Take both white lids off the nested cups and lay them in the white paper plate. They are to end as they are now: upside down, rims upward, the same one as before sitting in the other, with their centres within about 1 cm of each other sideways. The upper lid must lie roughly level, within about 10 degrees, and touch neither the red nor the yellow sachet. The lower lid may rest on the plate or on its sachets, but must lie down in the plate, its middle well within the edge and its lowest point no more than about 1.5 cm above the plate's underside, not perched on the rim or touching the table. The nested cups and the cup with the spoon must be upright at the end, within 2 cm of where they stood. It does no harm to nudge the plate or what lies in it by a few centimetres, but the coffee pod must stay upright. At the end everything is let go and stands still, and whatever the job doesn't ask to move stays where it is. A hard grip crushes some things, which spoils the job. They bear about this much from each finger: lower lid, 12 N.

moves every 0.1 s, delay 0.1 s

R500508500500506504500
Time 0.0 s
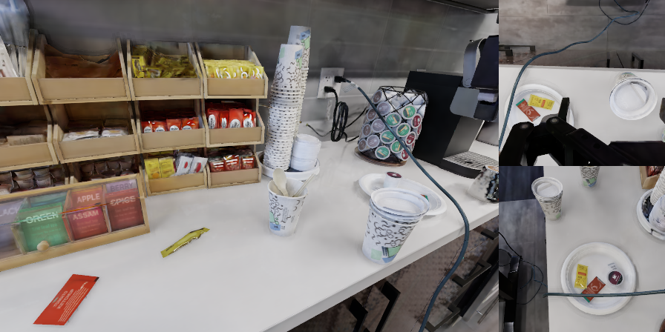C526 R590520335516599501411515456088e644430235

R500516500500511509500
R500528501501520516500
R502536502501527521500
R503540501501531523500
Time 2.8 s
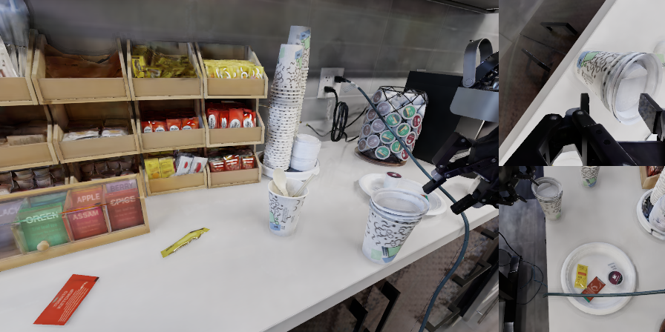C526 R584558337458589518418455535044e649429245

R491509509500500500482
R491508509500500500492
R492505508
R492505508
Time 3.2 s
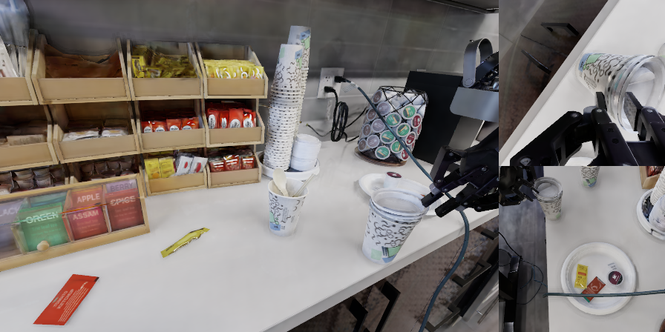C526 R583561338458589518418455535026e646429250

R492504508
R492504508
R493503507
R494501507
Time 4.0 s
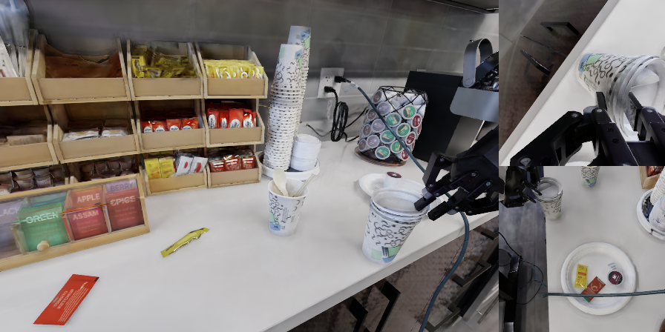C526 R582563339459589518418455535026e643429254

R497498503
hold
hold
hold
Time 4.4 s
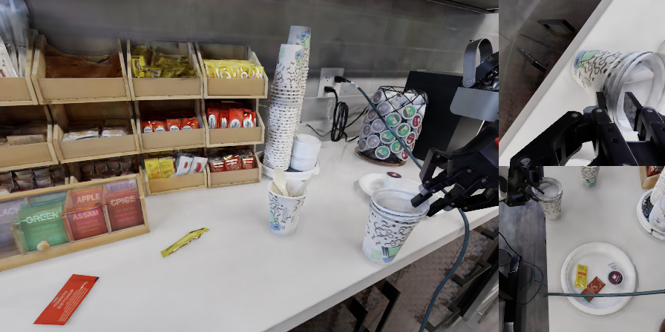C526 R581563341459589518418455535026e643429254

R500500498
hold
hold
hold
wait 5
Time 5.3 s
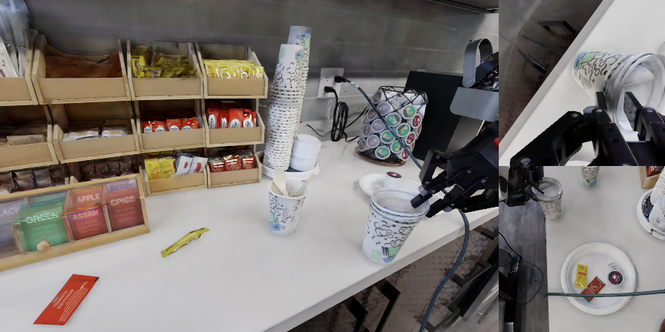C526 R581563340458589518418455535026e643429254

R501499500500500500486
R501499500500500500486
R501499500500500500489
hold
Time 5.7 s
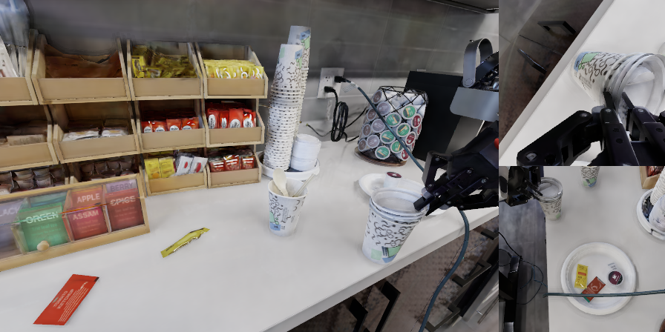C526 R581563340458589517418455535012e643429254

hold
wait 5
R500498499
R500497499
R499496499
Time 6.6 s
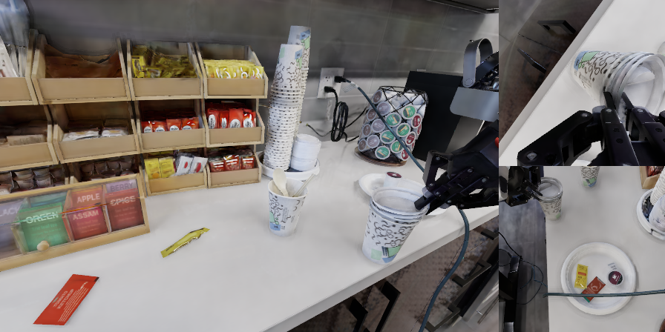C526 R581563341458589517418455534012e643429254

R499495498
R499496498
R499498497
R500499497
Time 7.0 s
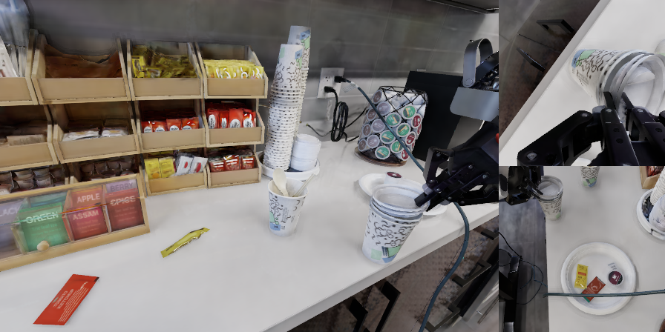C526 R581561341458589518418454534012e644429253

R500501496
R500501496
R500501496
R500501497
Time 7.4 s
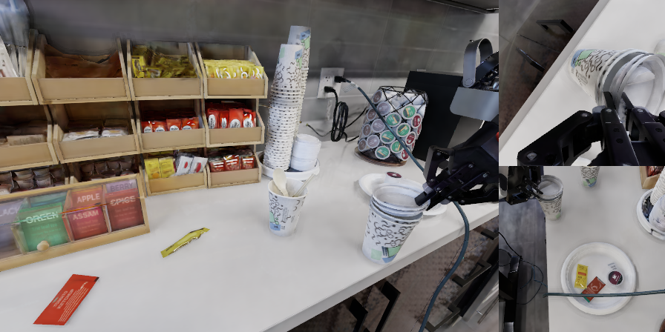C526 R581561341458589517418455535012e644429253

R501501498
hold
hold
hold
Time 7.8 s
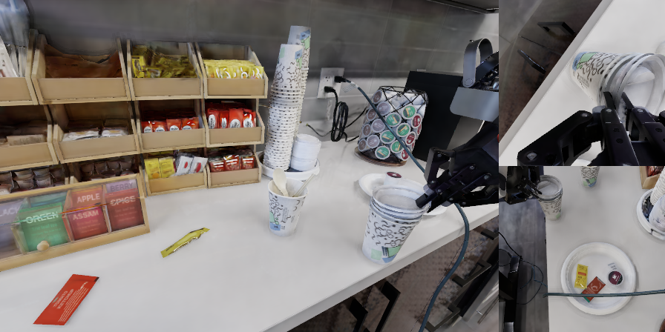C526 R581561340458589517418455535012e644429252

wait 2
R501491503
R502483504
R514475522501504501500
R526470539500508502500
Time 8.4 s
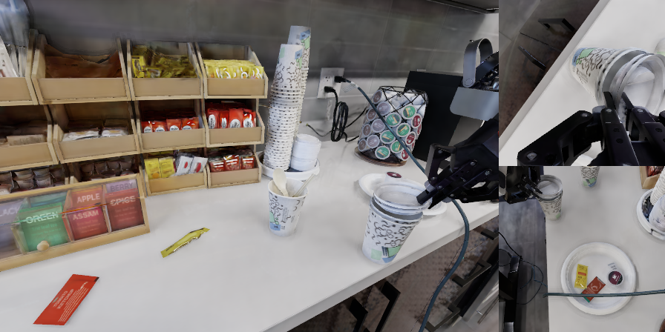C526 R582558342459590519418455535012e645429250

R537478555501515503500
R541488567501520504500
R542502571500523504500
R542512575500525504500
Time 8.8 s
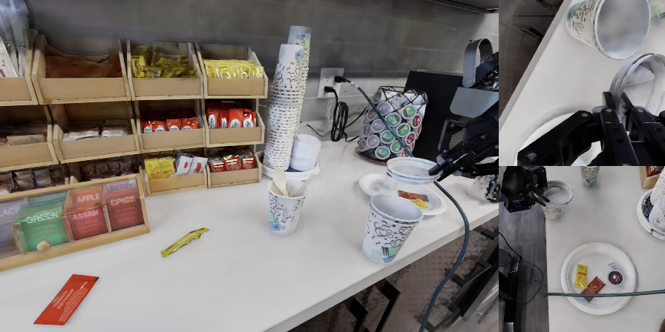C526 R596551357460587528427451548012e645429251

R541526578501526502500
R541537579502525501500
R533554567502522499500
R520550550501515497500
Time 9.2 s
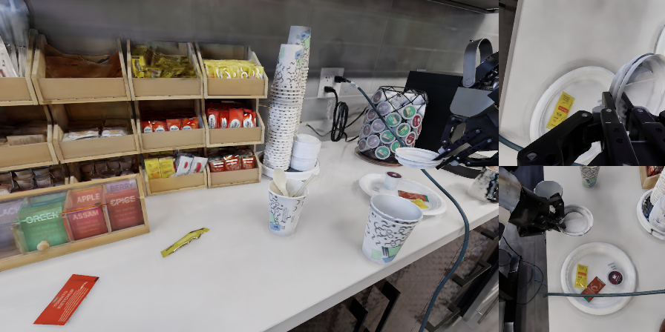C526 R609557375463584539447446566012e640430264

R515560542501514496500
R508547532502510496500
R506542525502506496500
R504537519502503495500
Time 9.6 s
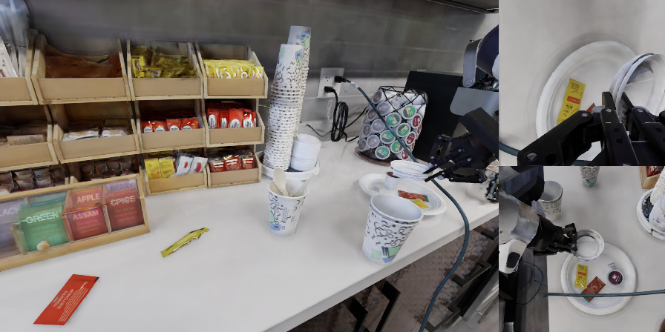C526 R612570381467584543455447572012e631434278

R503526516502501495500
R502517513502500496500
R501510511502500497500
R500507510502500497500
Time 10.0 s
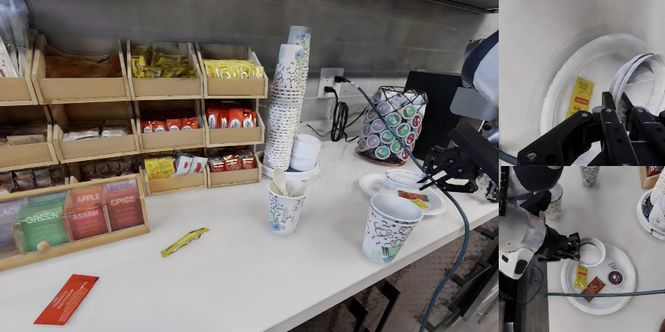C526 R613575383469585543455447572012e627437284

R500505509502500497500
R501506508502500497500
R501506506
R502506504
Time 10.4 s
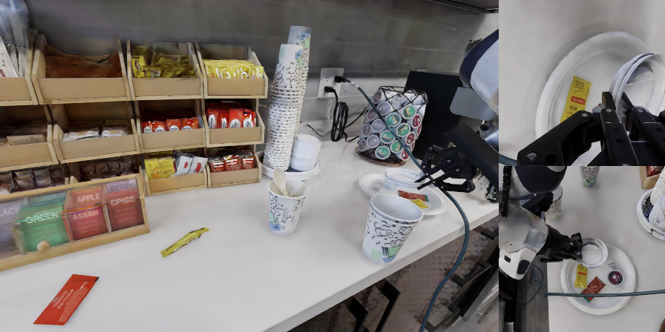C526 R613576384470584544455446571012e626438285

R502504503
R502501502
R502499501
R501498500
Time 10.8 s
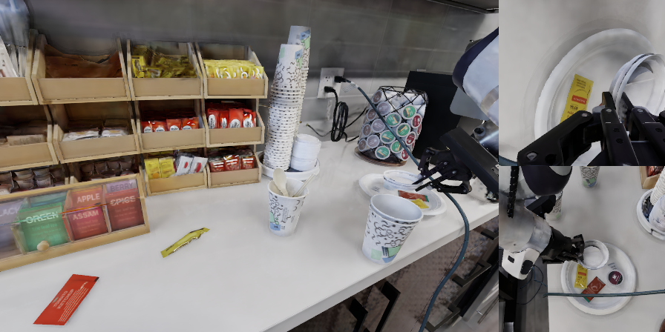C526 R613577385472585544454448571012e625439287

R501498499
R500498498
R500498498
R499498498
R499498498
R499498498
R499498498
R500509499
R501517500
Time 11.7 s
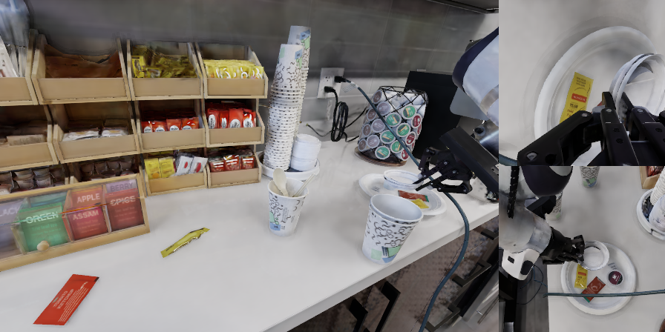C526 R613577385472585545454447571012e624439287

R501520501
R501524502
R500525505
R499523507
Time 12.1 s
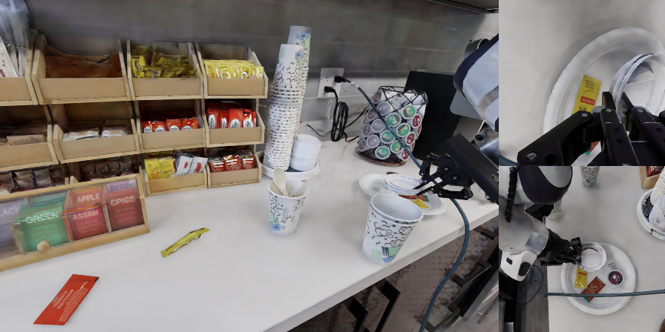C526 R614582384473585545454448572012e623440289

R499521508
R499519508
R498516507
R498515507
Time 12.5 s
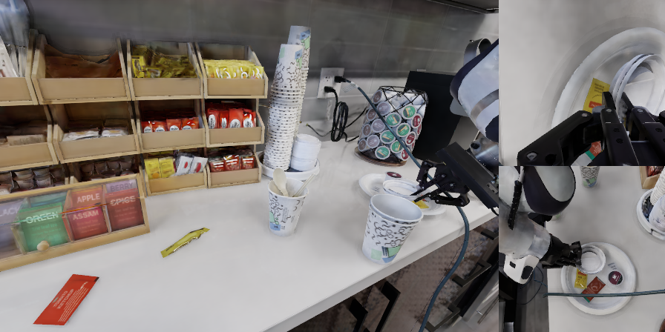C526 R614586384473585545454448572012e621442292

R498515506
R498515506
R499512506
R499510506
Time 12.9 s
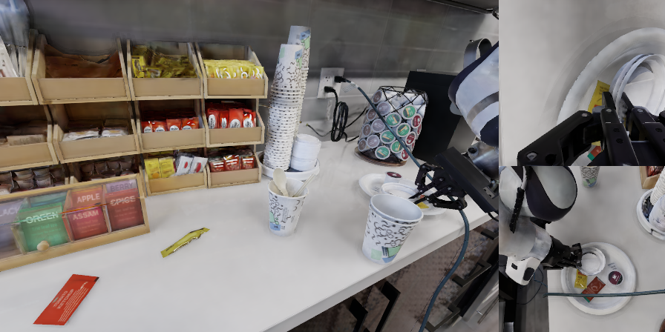C526 R614588384473585545454448572012e620443293

R498508506
R498507506
R498506505
R498506505
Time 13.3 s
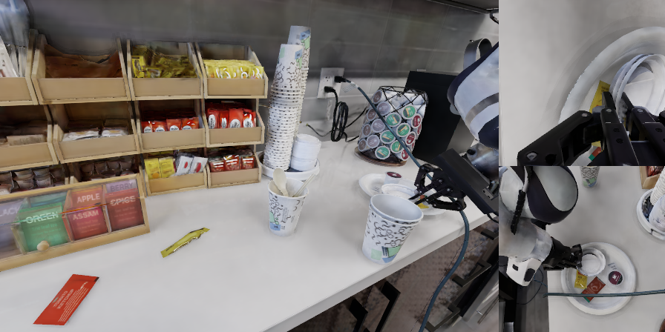C526 R614588385473585545454448572012e620444294

R499506504
R500505503
R500503502
hold
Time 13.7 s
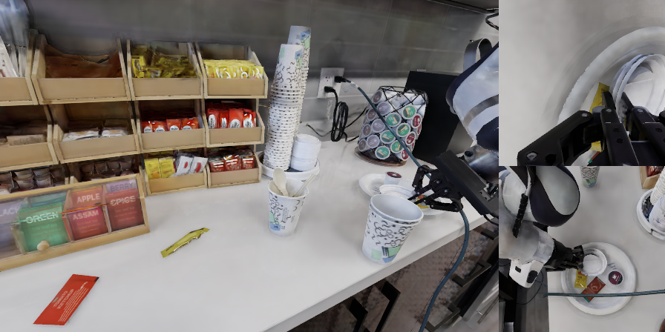C526 R614590386472585544454447571012e619445295

hold
hold
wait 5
R499498499
R499498499
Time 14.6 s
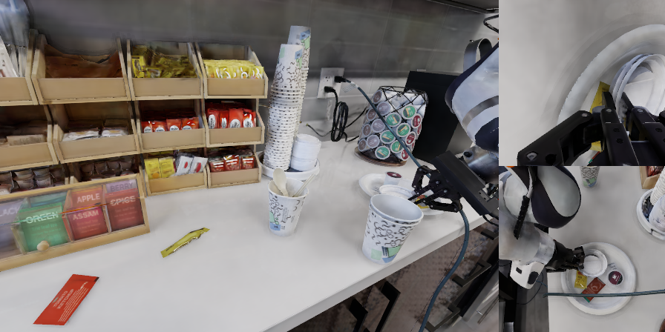C526 R614590386472585544454447571012e619445296

R499498499500499500512
R499498499500499500512
R499498499500499500510
R499498499
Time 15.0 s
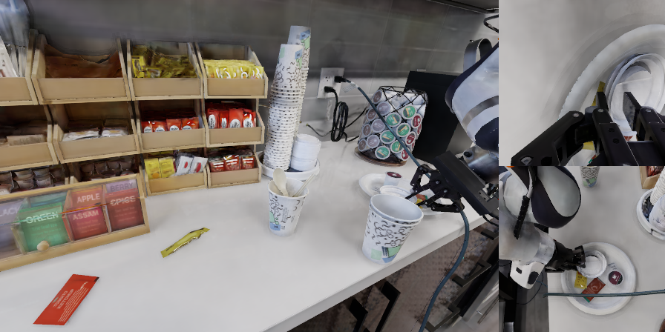C526 R614590386472585545454447571024e619445296

hold
hold
R500500498
R501501498
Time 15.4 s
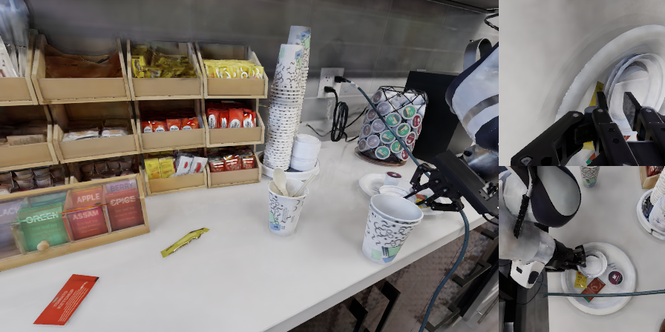C526 R613590386472585545454447571024e619445296

R501501498
R501501498
R502495495
R504489491
R507477487
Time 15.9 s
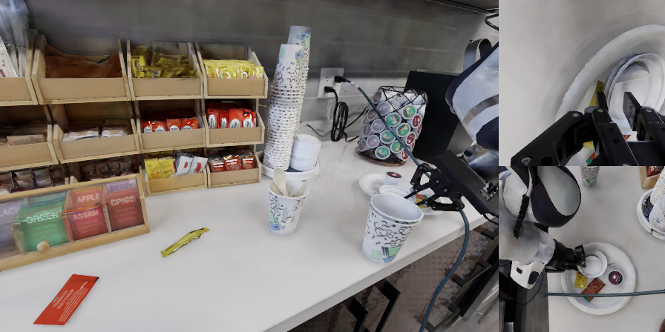C526 R614589386471585544452447570024e621444294

R510467484
R510456484499503501540
R509449485499503501540
R506461488499503501540
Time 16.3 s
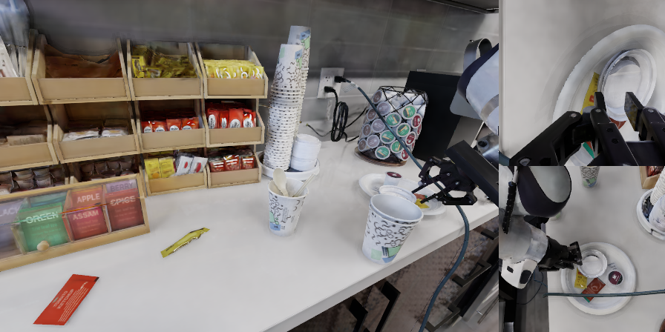C526 R616580383470585543452447570037e625439288

R503475490500503500540
R502490492499503500540
R503499494498503499532
R504503496498503498522
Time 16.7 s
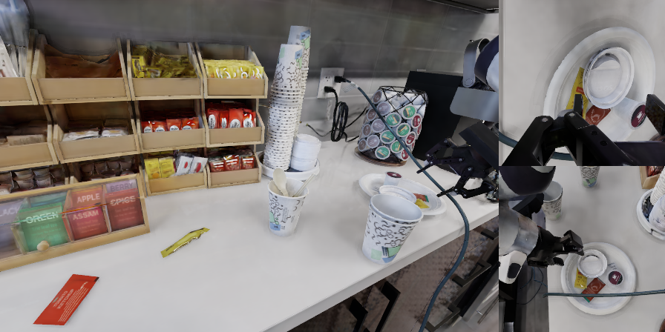C526 R616573381469584544452446569076e629435281

R503503498499504498512
R502502499499503499500
hold
hold
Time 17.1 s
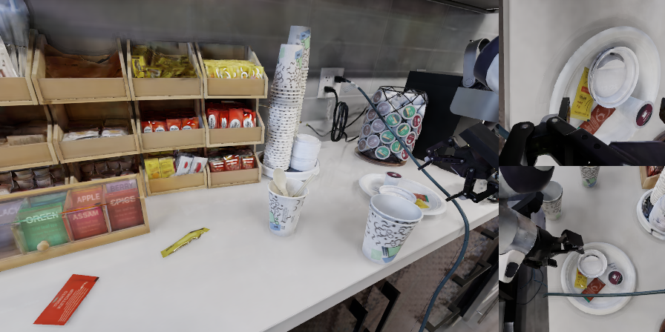C526 R617573380471585544454447571088e629435281

hold
hold
hold
hold
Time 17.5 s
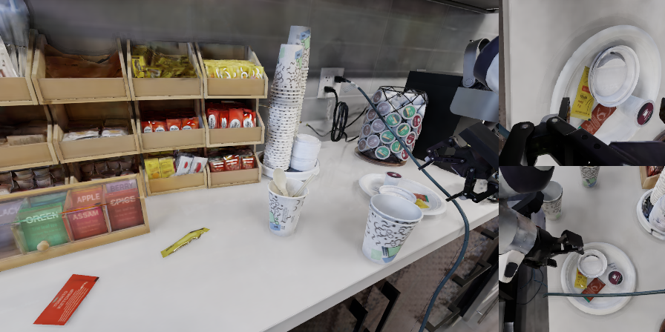C526 R617573380471585544454447572088e629435281

hold
hold
hold
hold
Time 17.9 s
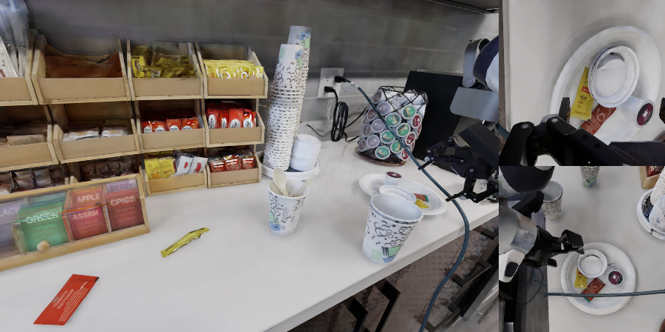C526 R617573380471585544454447571088e629435281

hold
hold
hold
R501500502
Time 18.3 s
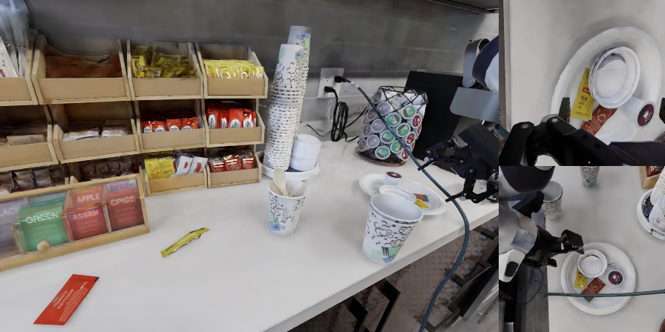C526 R617574380471585544454448572088e629435281

R501499502
R501499502
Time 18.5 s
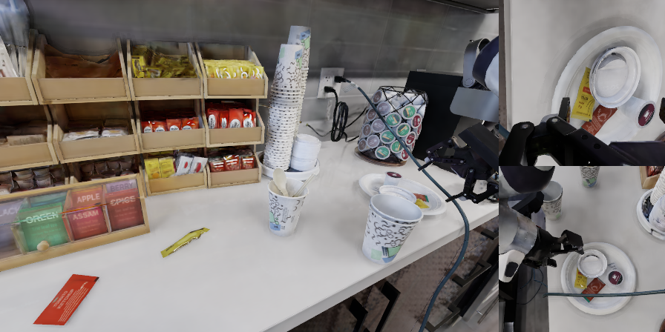C526 R617574380471585544454448572088e629435281

done
